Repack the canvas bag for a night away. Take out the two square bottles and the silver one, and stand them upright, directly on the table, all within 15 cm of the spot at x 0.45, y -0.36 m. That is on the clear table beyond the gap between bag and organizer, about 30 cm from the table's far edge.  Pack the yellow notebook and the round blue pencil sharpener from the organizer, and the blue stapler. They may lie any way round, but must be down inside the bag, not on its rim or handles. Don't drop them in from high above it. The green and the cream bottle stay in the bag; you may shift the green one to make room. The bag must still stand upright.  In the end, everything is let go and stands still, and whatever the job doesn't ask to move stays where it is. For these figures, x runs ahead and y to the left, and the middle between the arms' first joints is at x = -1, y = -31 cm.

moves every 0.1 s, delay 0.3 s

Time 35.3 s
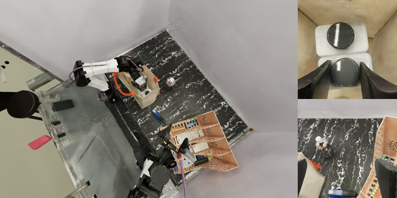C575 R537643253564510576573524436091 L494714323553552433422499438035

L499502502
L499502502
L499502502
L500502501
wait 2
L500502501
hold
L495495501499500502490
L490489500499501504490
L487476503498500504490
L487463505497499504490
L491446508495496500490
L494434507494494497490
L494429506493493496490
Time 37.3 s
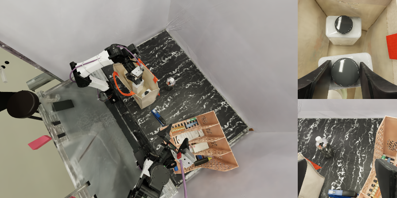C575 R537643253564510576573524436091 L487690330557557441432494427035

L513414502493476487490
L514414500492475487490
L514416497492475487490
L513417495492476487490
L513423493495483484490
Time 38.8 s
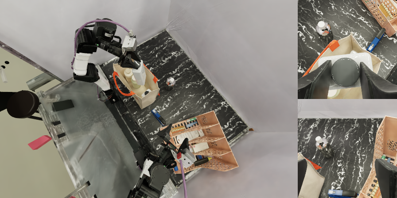C575 R537643253564510576573524436091 L491641331588542477476496403035

L505488497501503494490
L502493498500502496490
L500497500
hold
L499502502
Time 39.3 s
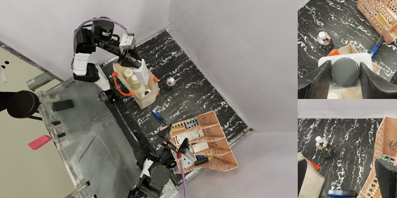C575 R537643253564510576573524436091 L492636330590535474473499404035

L499503502
L499504502
L499504502
L499503502
L499501502
L499500502
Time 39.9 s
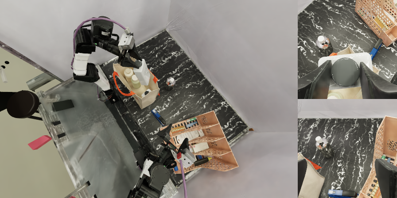C575 R537643253564510576573524436091 L492636329590534472471498404035

hold
hold
hold
hold
L510496503501495498490
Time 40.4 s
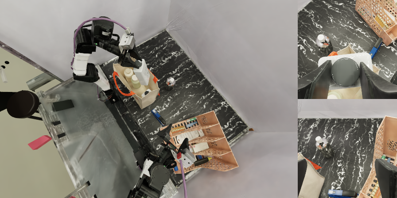C575 R537643253564510576573524436091 L492636330590534473472498404035

L520492506500492495490
L534492504500490493490
L546493501499490492490
L552495498498490493490
L554493498498489492490
L557494499498489492490
L560499499498489493490
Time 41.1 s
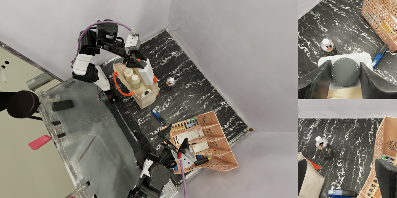C575 R537643253564510576573524436091 L501636329593532480479500402035

L560501499498489494490
L559501497498490493490
L557502496498491493490
L555504494498491493490
L552511492498492495490
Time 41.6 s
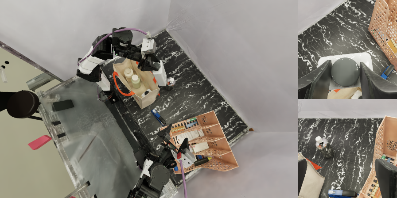C575 R537643253564510576573524436091 L521637327596526489488501401035

L551518491498493496490
L546526490499495499490
L542531489499496500490
L537534487499497501490
L534537486499498501490
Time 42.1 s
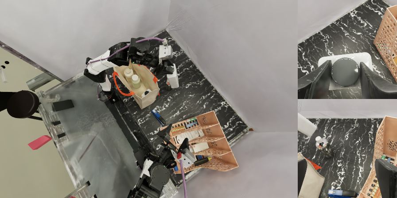C575 R537643253564510576573524436091 L535643325597525495494501400035

L531539486499499501490
L530540487499499502490
L527542488499500502490
L524542489499500503490
L520545492499500504490
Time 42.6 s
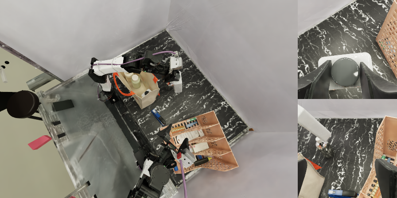C575 R537643253564510576573524436091 L544658322595531496495501400035

L517546493499500504490
L515547495499500504490
L514549496499501505490
L513547498499500505490
L513546499499500504490
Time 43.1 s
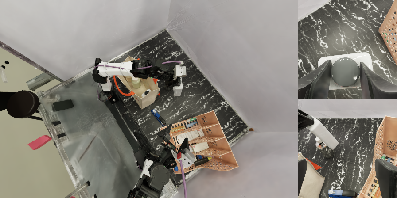C575 R537643253564510576573524436091 L549675321592539496495501400035

L513549499499500505490
L512552501500500506490
L512550502500500506490
L511548503500500505490
L509534502
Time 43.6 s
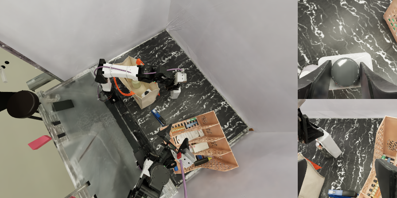C575 R537643253564510576573524436091 L550692321588548496495501400035

L508530501499500502490
L508526501
L508522500
L506526500
L506525500500500501490
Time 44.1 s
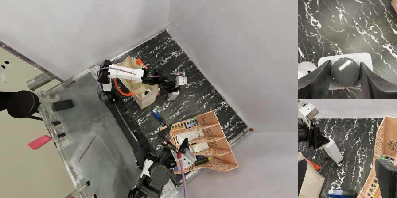C575 R537643253564510576573524436091 L552704322585552496495501400035

L505524499
L504521499
L502520499500500501490
L501520500
L501518500500500502490
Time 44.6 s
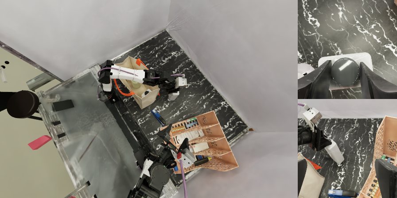C575 R537643253564510576573524436091 L552709323585553496495500400035

L501518499
L501517499
L501517500
L501516499
L501513499500500502522
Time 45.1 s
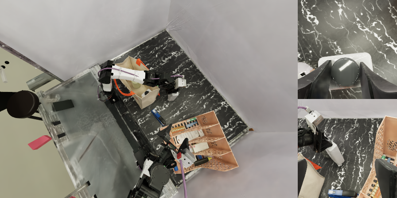C575 R537643253564510576573524436091 L552712323584554496495500400035

L502512499500500501522
L502512499500500501522
L502512499
L500513500
L499514500500500503500
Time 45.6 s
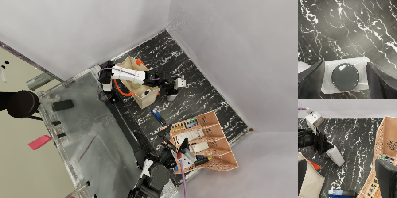C575 R537643253564510576573524436091 L552712323584553496495500400055

L498510500
L499504500
L498505500
L498505500
L498505500
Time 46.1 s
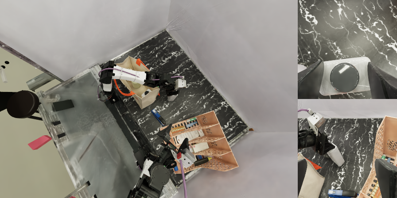C575 R537643253564510576573524436091 L553715323584554496495500400056

L498504500
L498504500
L498504500
L498504500
L498504500
L498504500
L498504500
L498504500
L498504500
L498504500
L498504500
L498503500
L498503500
L498503500
L498503500
L498503500
L498503500
L498503500
L498503500
L498503500
L498503500
R503507494499505503460 L498503500
R506515487497509507460 L498503500
R509524478495515510460 L498503500
R509533472494519514479 L499503500
R509537467493522516484 L498503500
R508540464493523517494 L498503500
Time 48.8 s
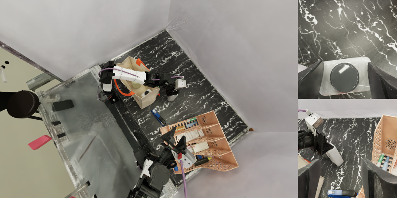C575 R538645251567514573569525432049 L553715323584554496495500400056

R508541462492524517500 L495498500
R507541462492523517500 L493493499500501502500
R506539465492521516500 L489479498500502502500
R505537467493520516500 L486463497500504500500
R503533473494516514500 L485455497500505499500
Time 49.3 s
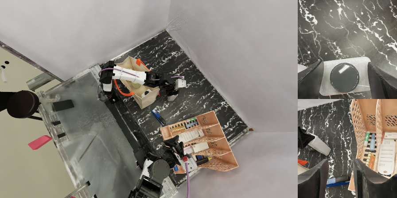C575 R540657242577532555547530417033 L553715323584554496495500400056

R503532476494515513500 L480445498500508498500
R503532479493514513500 L477435500500511496500
R502532480493513514500 L476424501500513494500
R500525486495509511500 L486425501501511489500
R499520492496505508500 L496428499501509484500
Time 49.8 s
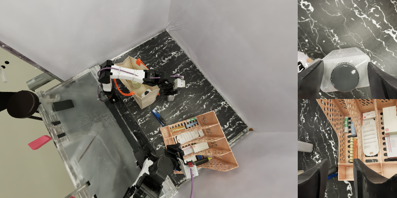C575 R543667231582546534521530407033 L544714322575566491490497401056

R497514497497501506500 L502437497501507483500
R499518491496505508500 L497433499501509483500
R501524484494509510500 L490422503501511483500
R501523485494509510500 L494421504501510482500
R499519492495505508500 L498425502502508481500
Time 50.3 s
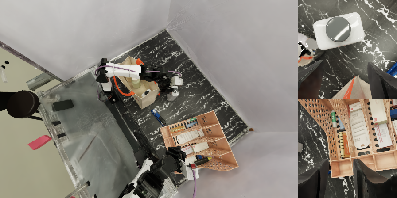C575 R544670229581551528514529405033 L538709322570570484484495402056

R499519493496504508500 L495427499502509481500
R502526484495511511500 L488428499501512482500
R505534474493517515500 L480423501501515481500
R502529479494513513500 L485424502501513480500
R502531479494514514500 L479426499502514479500
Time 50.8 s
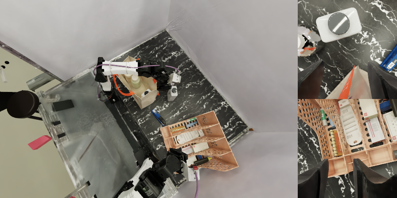C575 R545675225580558517502526403033 L533702324567571478476492403056

R502532479494514515500 L474431495502517479500
R505537473495519516500 L466439494501519480500
R507540470495522516500 L461442495501520480500
R506542473498522516500 L458449493501520481500
R505540475500522514500 L457458490501521483500
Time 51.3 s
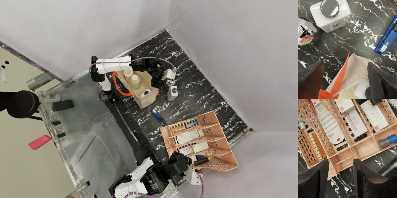C575 R549684215573569495476518405033 L523692325566568467464490407056

R505539477503523512500 L459467488501522483500
R506540479505523509500 L462473488502523483500
R506541481508524507500 L472483488502523481500
R506542482509524506500 L483489487503523478500
R505540483511524504500 L495500486503522479500
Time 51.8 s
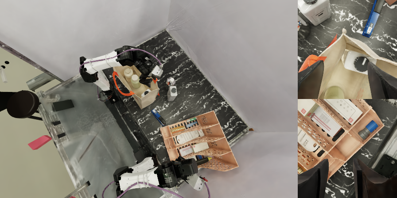C575 R552700205553581475447509416033 L506686324561563453447488416056

R504541485512524503500 L505506486503520479500
R503540486513523502500 L513504487503518478500
R501537488512521501500 L515502488502516478500
R502525493509515500500 L516489490503513477500
R501521495508513500500 L516485491502511478500
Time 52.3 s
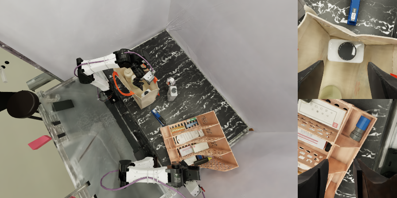C575 R553716197538588470423511437033 L498699320551562440432486428056

R501519496507511500500 L516484491502511478500
R498519495506510501500 L515484490502510480500
R497518496505509502500 L514485490502510481500
R497515497504508502500 L515483490502509481500
R497515497504508503500 L515483491501509482500
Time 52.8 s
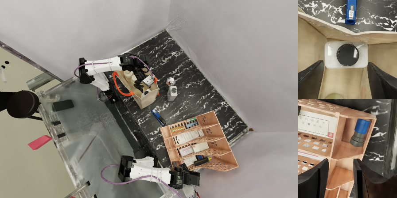C575 R553724194533590472414516452033 L498706319548560436427487433056

R496513497504506503500 L514481492501508483500
R494512498503505503500 L514481493501507484500
R492511498503505504500 L513483493501506485500
R491512498502504504500 L512486493501506486500
R490512497502505505500 L512487492501506487500
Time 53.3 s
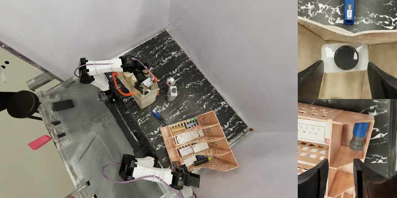C575 R554728192530591472411517459033 L499708318547559434424489436056

R491511498502504505500 L513483493501506486500
R492508500502503504500 L515481494501506485500
R493507500502502503500 L515479495501505485500
R493506501501502503500 L515479495501505485500
R493506501501502503500 L515479495501505485500
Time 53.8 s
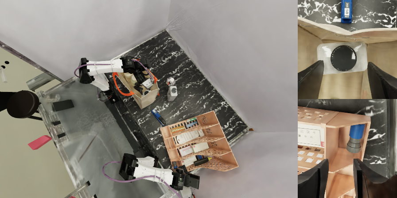C575 R553730191528592472409516461033 L498711317545560434424487437056

R493505501501502503500 L515479495501505485500
R493505501501501503500 L513480495501505486500
R494503501 L511482497501503488500
R495502500 L508484499500502491500
R496501500 L505486500500501493500
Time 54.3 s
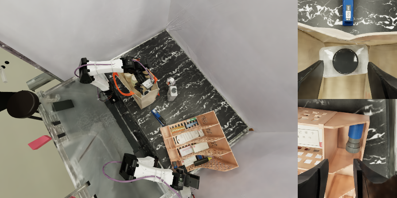C575 R552731192527592473409515463033 L500710316546558433421491439056

R496501500 L502489500500500496500
R497501501 L501491501
L500495501
hold
L499502501
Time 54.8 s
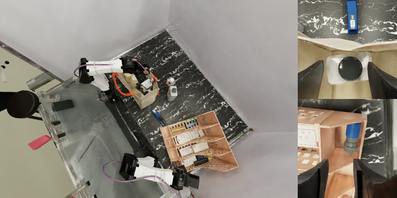C575 R551731192525593473408514463033 L502706316549554432419498441056

L499503501
L499503501
L499503501
L499503501
L499503501
L499503500
L499502500
L499502500
L499502501
L500502501
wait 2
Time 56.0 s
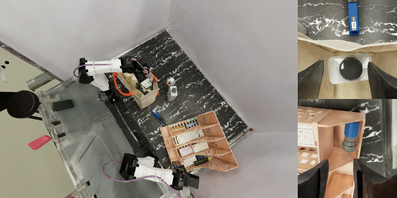C575 R551731192525593473408514463033 L502705316549554432419498441056

hold
R503505498499500498500 L501505500500496499500
R505510496498500496500 L502509500500493498500
R506517495498501496500 L501516499501494497500
R508517495498501494500 L499520499502496497500
R510511495498501494500 L500515499502499496500
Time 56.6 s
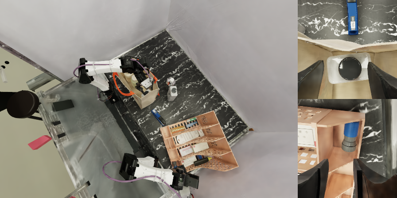C575 R550733192523593473408512463033 L502706316550553432421497439056

R511508495498501494500 L501513500502499497500
R511506495498501494500 L499512500
R510507496498501495500 L498512500501500499500
R508504496498501496500 L497510500
R507503497498501497500 L498508500
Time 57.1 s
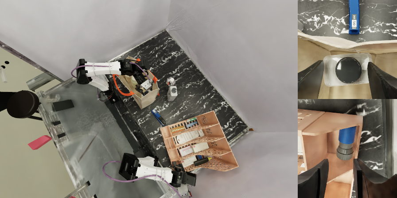C575 R550740192524593473408513463033 L501711315552553433422497437056

R506503497 L498508500
R503506498499500499500 L497509500
R502506498 L497509500
R503504497 L497508500
R504501497 L498506500
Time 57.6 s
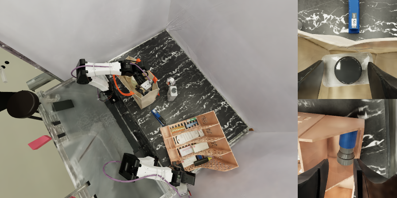C575 R550743192524593473408514464033 L501713315552553433423497437056

R505499497 L498505500
R506498498 L498504500
R506498497 L498505500
R506498497 L498503500
R505499497 L498503500
